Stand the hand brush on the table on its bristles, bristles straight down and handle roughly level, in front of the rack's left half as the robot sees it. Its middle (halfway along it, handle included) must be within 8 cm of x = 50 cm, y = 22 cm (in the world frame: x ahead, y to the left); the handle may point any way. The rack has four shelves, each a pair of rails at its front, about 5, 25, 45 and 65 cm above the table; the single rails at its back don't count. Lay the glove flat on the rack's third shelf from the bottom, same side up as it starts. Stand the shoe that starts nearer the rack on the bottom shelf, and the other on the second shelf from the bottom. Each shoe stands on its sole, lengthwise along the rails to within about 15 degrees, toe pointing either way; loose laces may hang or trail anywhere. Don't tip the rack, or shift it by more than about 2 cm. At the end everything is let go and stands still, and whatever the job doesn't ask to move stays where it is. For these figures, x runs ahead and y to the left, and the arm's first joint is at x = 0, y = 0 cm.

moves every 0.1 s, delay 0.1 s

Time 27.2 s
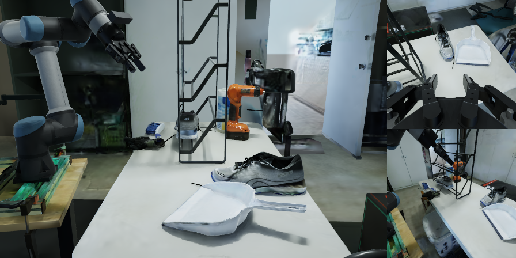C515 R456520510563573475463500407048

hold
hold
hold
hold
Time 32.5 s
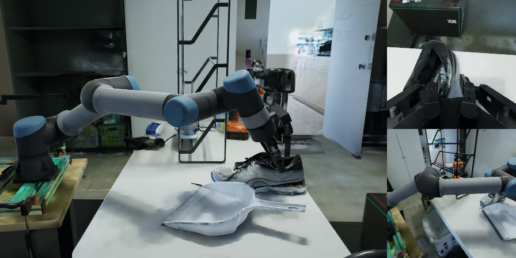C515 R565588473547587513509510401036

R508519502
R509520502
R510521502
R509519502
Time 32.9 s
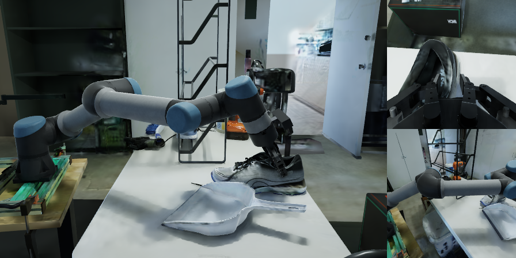C515 R566592474548587513509510401036

R508517501
R507514501
R506512501
R505509500
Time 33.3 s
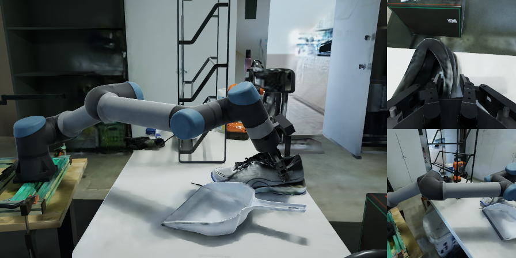C515 R568596475548587513509510401036

R503507500
R502505500500500501464
R501504500500500501464
R500504500501500501464
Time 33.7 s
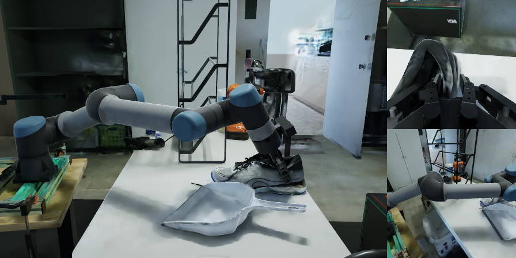C515 R569597475548587513509510401036

R500503500
R499503500501500500476
R499503500500500500487
R499503500500500500487
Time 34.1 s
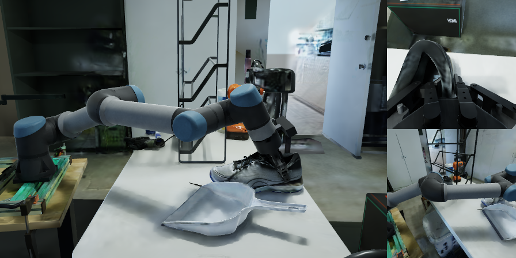C515 R569597475547587513509510401013

R499502500500500500488
R499502500
R499502500
R499502500
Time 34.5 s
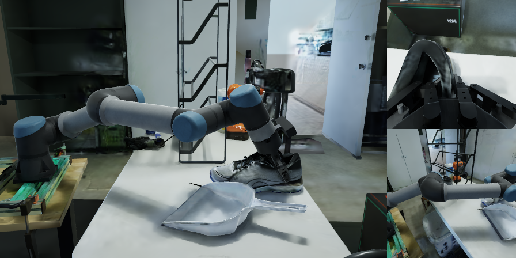C515 R570597475548587513509510401012

R499502500
R497494501
R495486502
R491471504
R487456505
R484441506
R482432506
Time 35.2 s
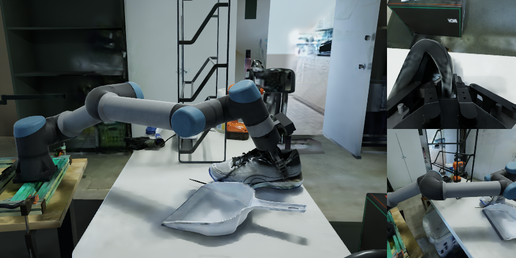C515 R568593476547587513509510401011

R476429506
R470428506500502500490
R458431507500503500490
R447434508500504500490
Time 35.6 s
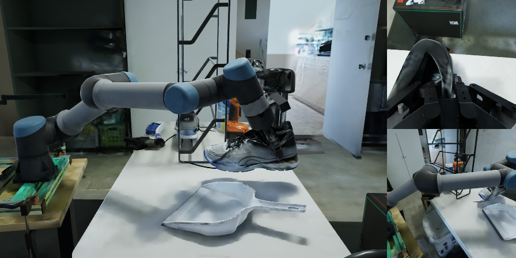C515 R564580477547587514509511401011

R437437509500506500490
R448451506499505499490
R443453507499505499490
R440453507499505499490
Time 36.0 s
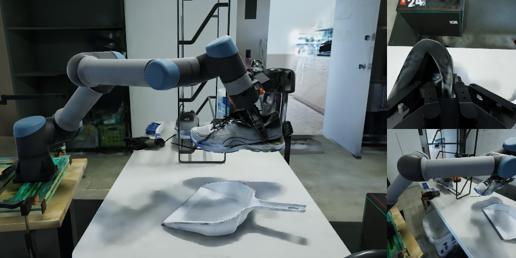C515 R551565480546588512505511401011

R433450508499506500490
R428446509499507500490
R442457507499506500490
R441456507499506499490
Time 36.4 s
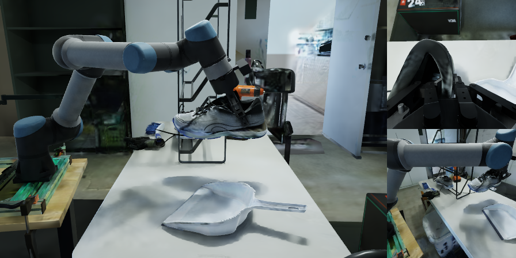C515 R536555482547588510501511401011

R439455507499506499490
R433451508499506499490
R427447509499506500490
R442458507499505500490
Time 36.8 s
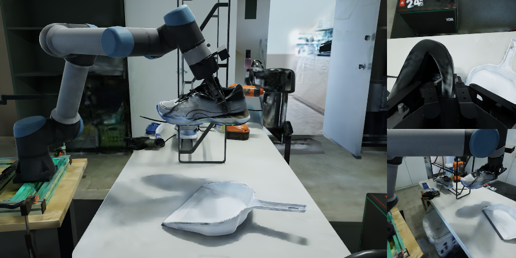C515 R522545484547588507496510401011

R440457508500505500490
R439456508500506500490
R433453509500506500490
R428449511499507500490
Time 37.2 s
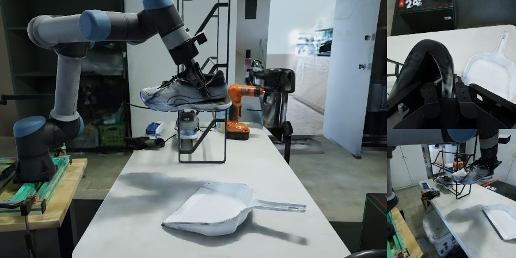C515 R508536486547588505492510401011

R442460509499506500490
R441459511499506500490
R441458514499508500490
R436454518499510500490
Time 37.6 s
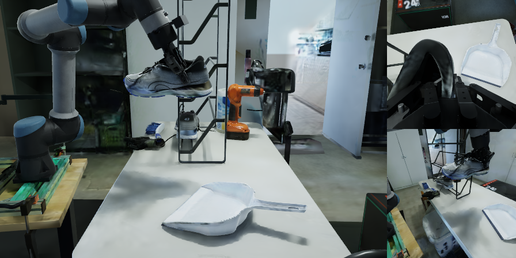C515 R495527488546589503488510401011

R433450523499512501490
R431448528499514501490
R447459523499512501490
R448459527499514501490
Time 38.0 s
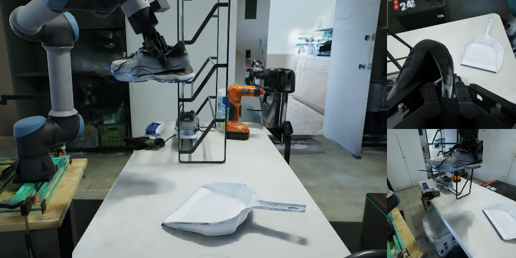C515 R478515493546589498479509403011

R448459531499515501490
R445455537499518501490
R442452543499521502490
R441449547499522502490
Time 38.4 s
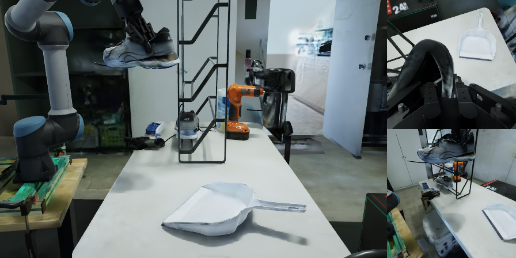C515 R466505500544590492467508406011

R454461538499518501490
R454459539499518501490
R453458541498518501490
R448454545498520502490
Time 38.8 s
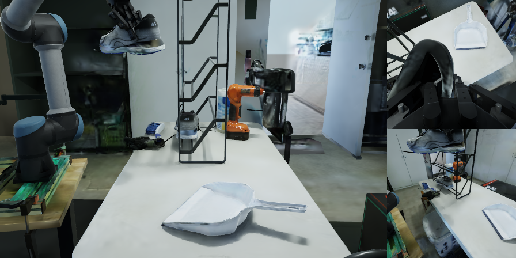C515 R454495509540590485452507413011

R458462536498516501490
R469472526499511500490
R481482516499507500490
R490489509499503499490
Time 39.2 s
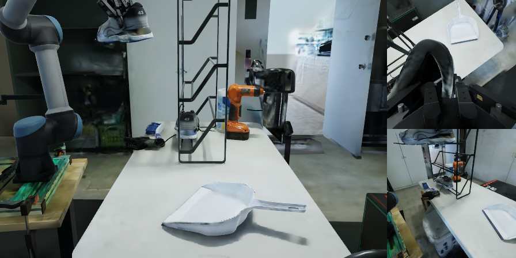C515 R445487518536591479440505420011

R494493505
R496495503
R497497502
R499498501
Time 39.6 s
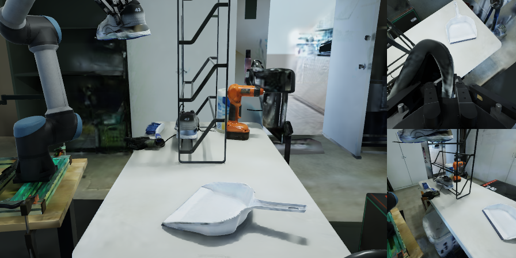C515 R443485519536591477439505421011

hold
hold
hold
R501502499
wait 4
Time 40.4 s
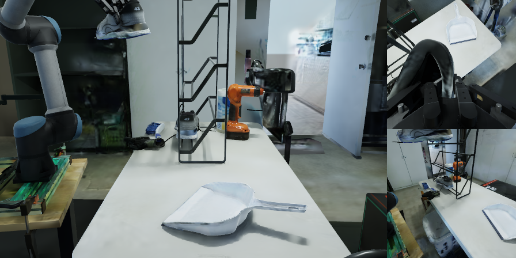C515 R442484519536590477439505421011

hold
R501501500501501501490
R503505503501503501490
R507510506502505501490
R512516512503508501490
R516522517504511501490
R521529523504514501490
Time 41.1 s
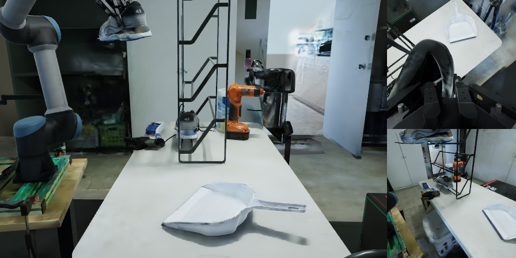C515 R444487520535591477436505424011

R524535529505517501490
R527541535504519501490
R529545541504522501490
R529548547503523501490
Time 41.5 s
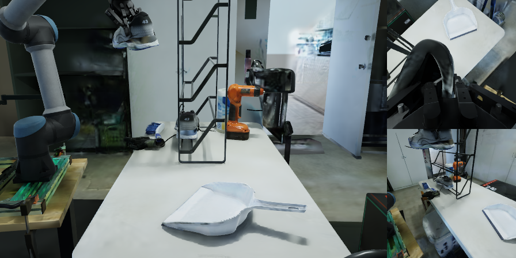C515 R449494527531592476426508433011

R529551552502524500490
R527552556501525499490
R525552559500525498490
R522551561499525497490
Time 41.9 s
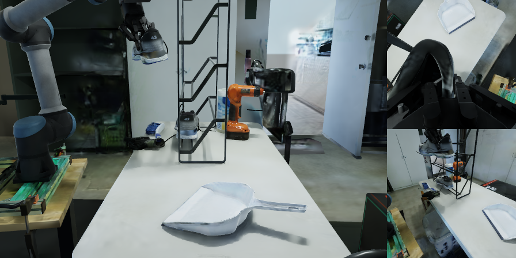C515 R456506538525593473414508449011

R519550562498524495490
R516548561498522494490
R512544559497521494490
R509540556497519493490
